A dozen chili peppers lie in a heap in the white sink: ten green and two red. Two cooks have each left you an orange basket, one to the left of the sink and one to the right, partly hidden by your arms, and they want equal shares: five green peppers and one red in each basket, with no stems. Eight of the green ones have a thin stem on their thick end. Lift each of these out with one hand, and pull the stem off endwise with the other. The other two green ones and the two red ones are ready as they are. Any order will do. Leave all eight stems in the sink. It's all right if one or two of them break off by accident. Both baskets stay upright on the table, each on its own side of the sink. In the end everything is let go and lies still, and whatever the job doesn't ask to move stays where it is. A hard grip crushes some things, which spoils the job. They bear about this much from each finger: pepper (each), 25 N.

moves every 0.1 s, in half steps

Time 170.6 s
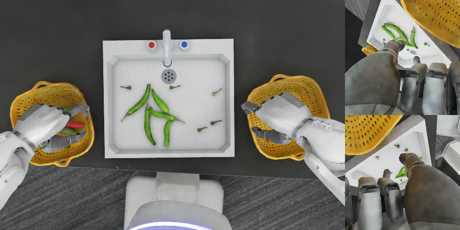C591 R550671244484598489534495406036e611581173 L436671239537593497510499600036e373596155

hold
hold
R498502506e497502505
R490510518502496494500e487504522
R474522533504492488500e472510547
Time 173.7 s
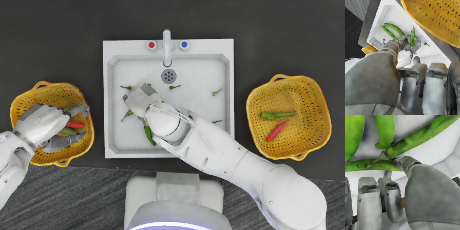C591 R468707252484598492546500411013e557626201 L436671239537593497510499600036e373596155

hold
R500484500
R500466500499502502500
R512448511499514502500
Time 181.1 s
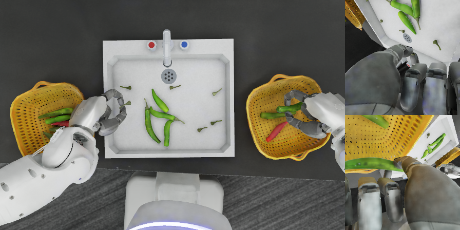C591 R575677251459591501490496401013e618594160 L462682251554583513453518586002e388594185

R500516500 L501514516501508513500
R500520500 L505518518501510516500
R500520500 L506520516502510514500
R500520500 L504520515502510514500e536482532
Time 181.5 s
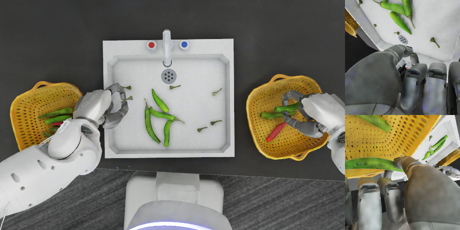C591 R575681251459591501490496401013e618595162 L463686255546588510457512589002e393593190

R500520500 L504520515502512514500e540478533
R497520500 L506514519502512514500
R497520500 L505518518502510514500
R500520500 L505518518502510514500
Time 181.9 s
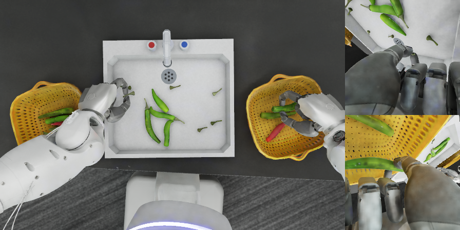C591 R575685251459591501490496401013e617596164 L463689259538592509463506593002e401591196

R500520500 L504520515501510516500
R500520500 L504520515502510514500e542488527
R500522500 L504520515502510514500e543488525
R500522500 L506516519502512514500
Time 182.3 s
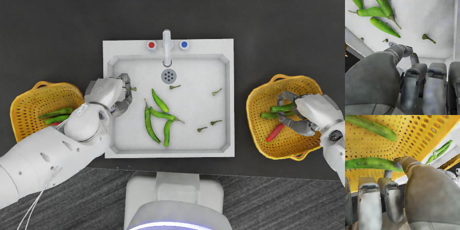C591 R575690252459591501490496401013e616598166 L464693263528595508470501595002e409589201

R498520499 L503518517501512516500
R498520499 L504518515502510514500
R500520500 L506520516502510514500
R499520502 L503520517502510514500e543498518
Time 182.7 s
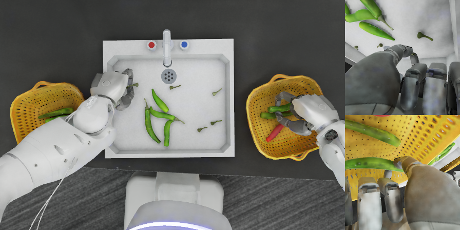C591 R575694251459591501490496401013e615599168 L464697266519598508478496597002e415591204

R499520502 L503518517502510514500e546498518
R500520500 L507516517502510514500
R500520500 L506520516501510516500
R498520499 L505520518501512516500
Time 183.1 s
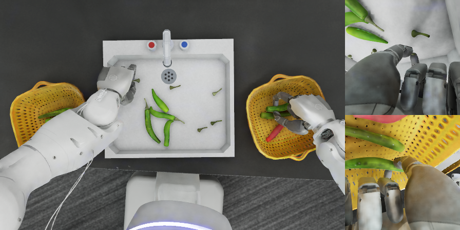C591 R575698252459591501490496401013e614601170 L465701271509599509486492599002e423591207

R498520499 L504518515502512514500
R500512500500500500525 L503512507501506508537
R500504500500500500525 L502504501499500502537
R500500500500502500512 L500500500500500500517
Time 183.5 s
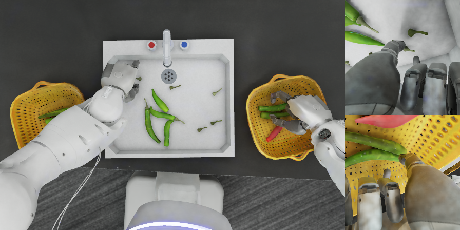C591 R575700251459591501490496401035e613602171 L466703272504599510490491599035e426593208

hold
hold
hold
hold
R487470501501498498500 L492470490498502496500
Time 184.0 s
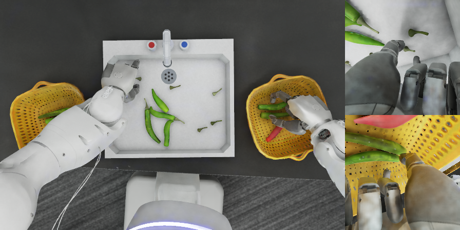C591 R574699251459591501490496401036e613602171 L466702271505599509491491599035e425591207

R474442499501496498500 L487442481497504493500
R452436498501492498500 L474434467498508486500e451438473
R430440495502488497500 L465440449497512481500e433442460
R420442496504488498500 L458442444495512479500
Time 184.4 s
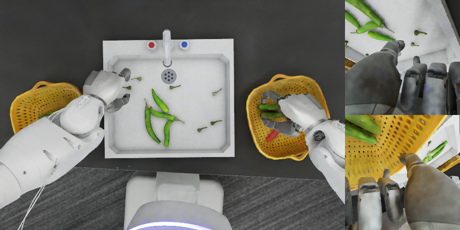C591 R562686251461592499496498400036e615597168 L460689262517598505497495600036e413580201

R419444497504488498500 L460444443495512479500
R417446496502488497500 L461444441498512479500
R419446494502488497500 L461446441498512479500
R426452495502490497500 L463452448495512482500
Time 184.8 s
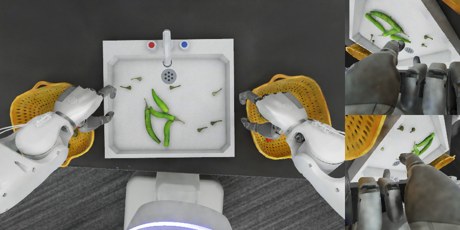C591 R545675250463593498505500400036e614594170 L452678250532595500507498600036e398573188

R436460497501492498500 L469456457496510485500
R465478498 L484476477499504492500
R491494499 L496494495
hold
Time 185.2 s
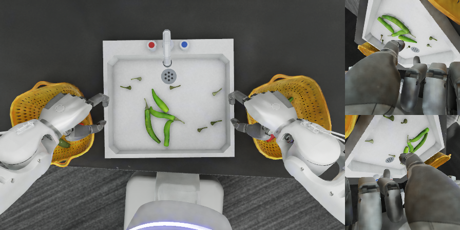C591 R538671249463593497508500400036e613593173 L449674245537593498510499600036e393572182

hold
hold
R496502502503496500500e497502505
R480508508508486496500e489504519
R458516512511472491500e475508539
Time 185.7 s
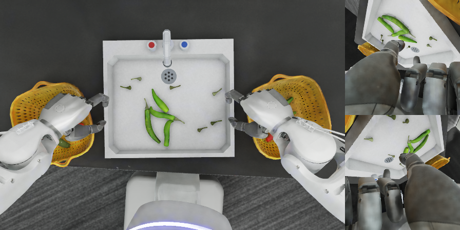C591 R535672251466594498515504401036e611594176 L449674245537593498509499600036e393572182

R438524513515460489500e465514554
R421532508519448487500e451518563
R406538502520440485500e438522571
R393544496521434483500e425528572
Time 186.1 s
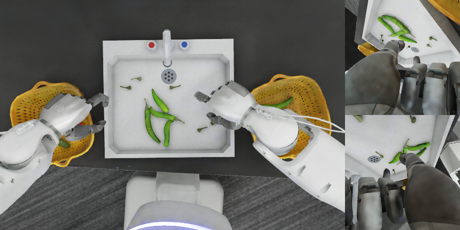C591 R517679253477597501554513417036e600598189 L449674245537593498509499600036e393572182

R387550484521428480500e415532570
R385554473521426480500e407534564
R389554467521428480500e403536555
R399550463519432479500e403534542
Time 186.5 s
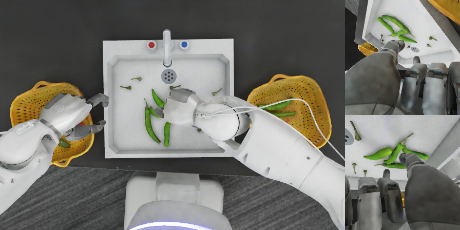C591 R494690247491599508590512459036e581605201 L449674245537593498509499600036e393572182

R409544463517438480500e407532532
R424538466514446483500e416528522
R437530471512456486500e429522514
R453522477508468489500e447516507
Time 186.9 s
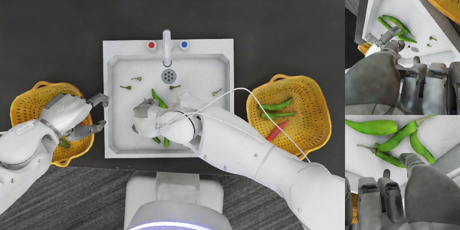C591 R478698241499599516600502495036e565610206 L449674245537593498509499600036e393572182

R473512486506482492500e469510503
R490504493502494497500e490504500
hold
hold
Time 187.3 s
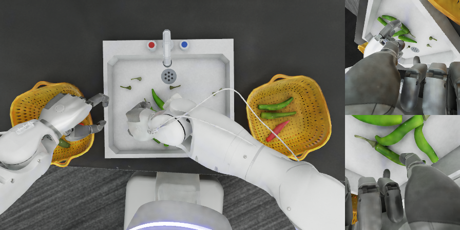C591 R476699240500598518600500500036e561612206 L449674245537593498509499600036e393572182

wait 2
R500510500
R500522500
R498526499
R500524500e478486507
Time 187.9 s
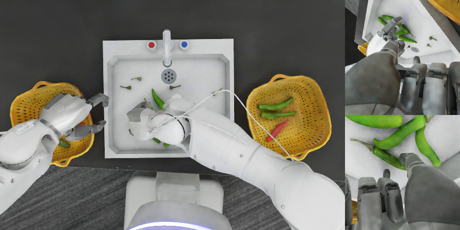C591 R476703239500599517600500500036e559613206 L449674245537593498509499600036e393572182

R500518500e479476510
R499510502
R498510499502502501476
R500510500502502501476
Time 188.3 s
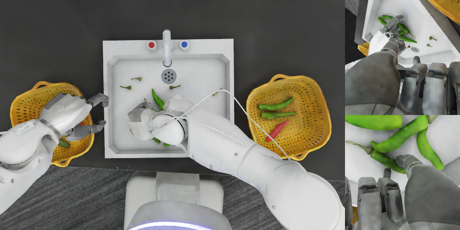C591 R476706239500598518600500500019e557611207 L449674245537593498509499600036e393572182

R500506500500500500491e487484505
Re487482505
R500480503499502502500
R503464502495504504500
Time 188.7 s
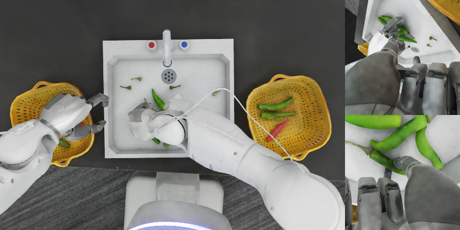C591 R476704239499599517600501499013e557608208 L449674245537593498509499600036e393572182

R509462509488512511500
R511466508481520516500
R516470509479522517500e529492496
R515472510477520518500e527492497
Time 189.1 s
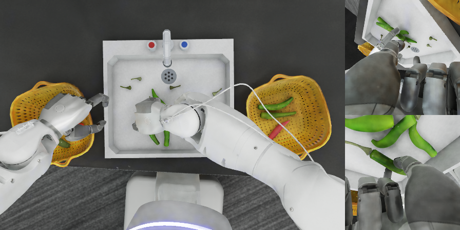C591 R479696241489599503598511484013e563607207 L449674245537593498509499600036e393572182

R515472513477520518500
R516472511477522518500
R519472511477522518500
R519472511477522518500
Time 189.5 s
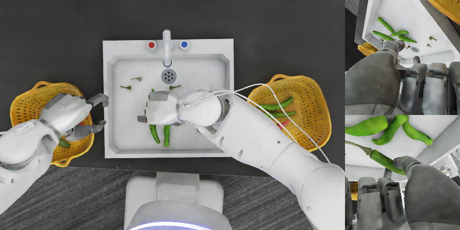C591 R482690244475596489592520466013e570608205 L449674245537593498509499600036e393572182

R518474510479522517500
R518474510477522516500
R519474511476522517500e524502490
R518474513477522518500
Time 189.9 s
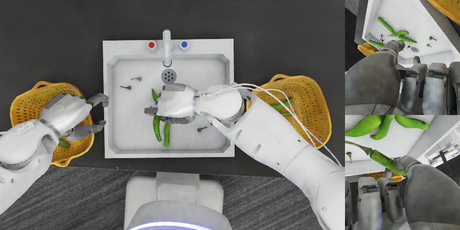C591 R486684246460589478581524447013e576609203 L449674245537593498509499600036e393572182

R518472513479520517500
R519474511479520517500
R518474510477522518500
R518474510477522518500
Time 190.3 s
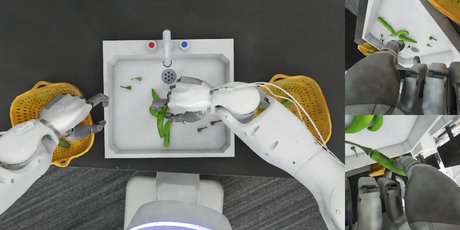C591 R490679249444578472568524431013e582611200 L449674245537593498509499600036e393572182

R519474511477522518500
R519474511477522518500
R519474511477522516500
R518474513477522516500
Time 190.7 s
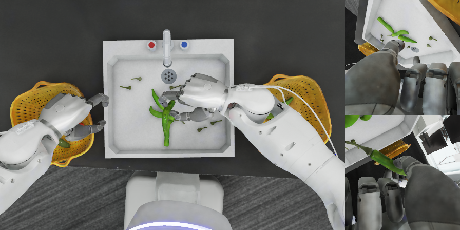C591 R494673251430564469553518417013e587613196 L449674245537593498509499600036e393572182

R518474513477522518500e526522474
R518474510477522518500e528524471
R519476511477522518500
R518474513479522517500
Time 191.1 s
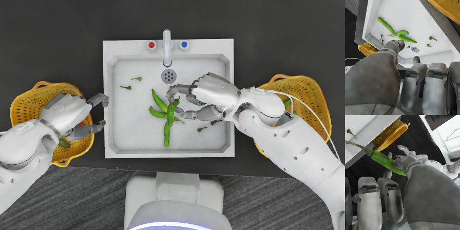C591 R497667253417549473536510407013e593617190 L449674245537593498509499600036e393572182

R519474511477522516500
R519474511476522517500
R511486505488512511500
R503498502e503512492
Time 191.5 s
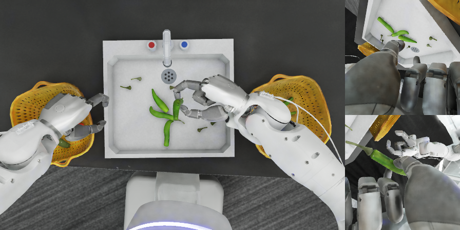C591 R500663255410537477525501403013e596617187 L449674245537593498509499600036e393572182

Re501510496
hold
hold
hold
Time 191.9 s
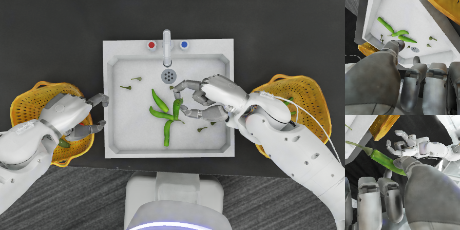C591 R500663255410537477525501403013e596618187 L449674245537593498509499600036e393572182

hold
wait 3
L507500505501502498500e500504503
L525504510505504493500e504514515
L550512516508504489500e511528527
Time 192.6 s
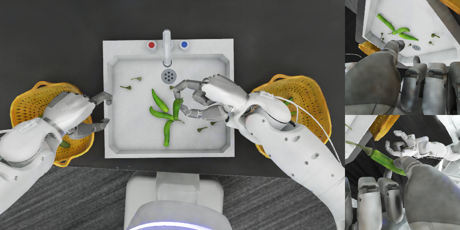C591 R500663255410537477525501403013e596619186 L453674247540592500511496599036e394574184

L572516519509506484500e514542536
L589518519510506478500e517554541
L605518517512504472500e521568544
L612516515511502466500e523578540
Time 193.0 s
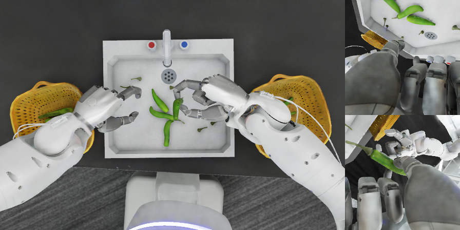C591 R500663255410537477525501403013e596619186 L473677252556582506512484598036e398587192

L611516512510498465500e525588537
L604510509509492462500e525592527
L590508507507488461500e525592517
L576508507504486463500e523590509
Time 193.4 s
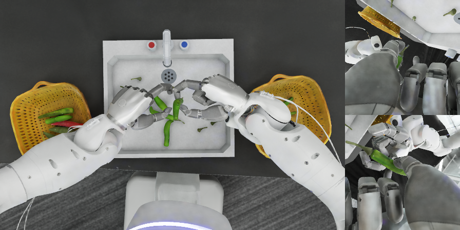C591 R500663255410537477525501403013e596619186 L495679255576562516499475597036e403606197

L557506506503484468500e520580499
L538504505501484474500e516566494
L525504506501488481500e512550494
L513504502500492490500e508530496
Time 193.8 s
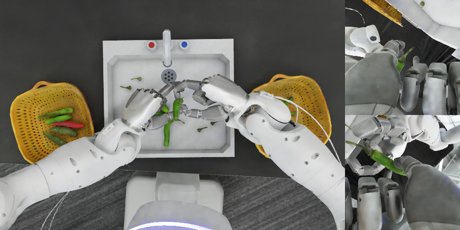C591 R500663255410537477525501403013e596619186 L502680256584548526485475596036e406618197

L506502499e504510498
hold
hold
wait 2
L503500500503500500477
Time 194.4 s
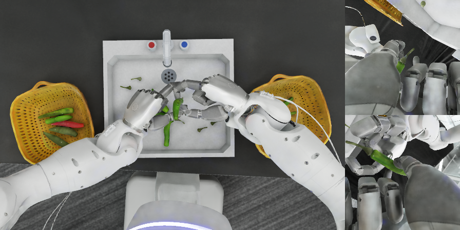C591 R500663255410537477525501403013e596619186 L503680256584548526484475596030e406619197

L507500497506500499477
L507500497504500501493
L503500500502500501494
L500498500500500500492e492512490
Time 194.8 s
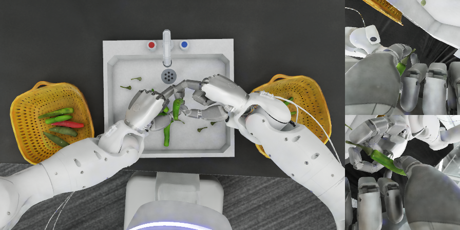C591 R500663255410537477525501403013e596619186 L504680256584547527484473595005e407620197

Le492514490
L499502502500498500505
L500500500500500500505
L500500500500500500505
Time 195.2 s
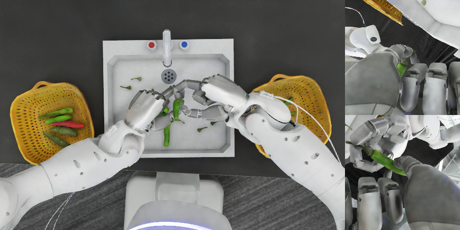C591 R500663255410537477525501403013e596619187 L504680256584547527484474595002e406621196

L500502500500500500505
L502504501500500500505
L502506501500500500505
Re501514491 L502508501500500500505e495524487
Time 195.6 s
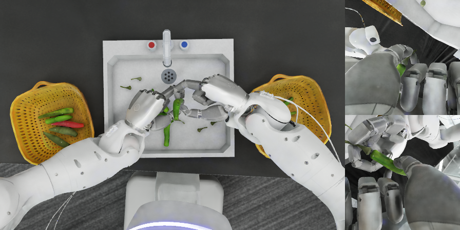C591 R500663255410537477525501403013e596619186 L504680256584547528484473595002e406622196

R500498497e502516490 L502508501e494528484
R500496497 L499510502
R500494500 L500506503
R498494499 L502506501
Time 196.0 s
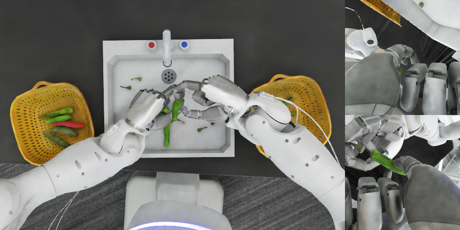C591 R500662254410537477525501403013e597620185 L504682257584547528483473595002e406626194

R498492499 L502506501e498520489
R500492500 L503508502e498524486
R500496500 L499508502
Re500512493
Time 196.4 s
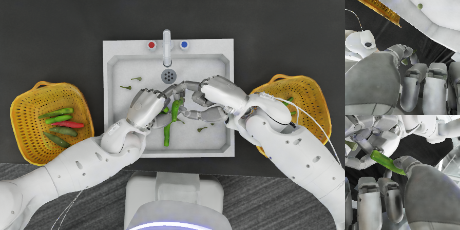C591 R500661254410537477525501403013e597620185 L504683257584547528484473595002e406629192

Re500512493
hold
hold
hold
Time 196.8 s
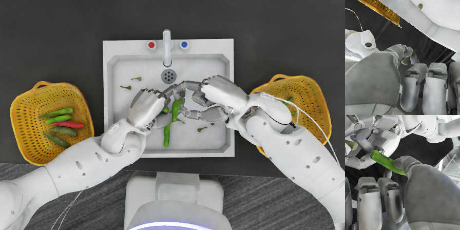C591 R500661254410537477525501403013e597621184 L505683257584547528484473595002e406629192

hold
hold
hold
hold
